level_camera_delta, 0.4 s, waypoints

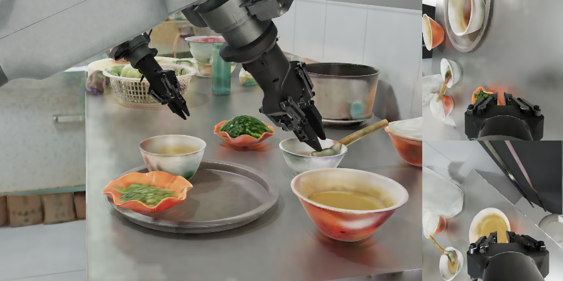R 153 220 701, 56 79 26, -37 51 -77, 23. L -64 337 1285, 61 73 -32, -56 68 47, 17. Camera 413, 0 30 95, 100 -1 0

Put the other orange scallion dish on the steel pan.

R500500500500500500501 L570501569507489494501
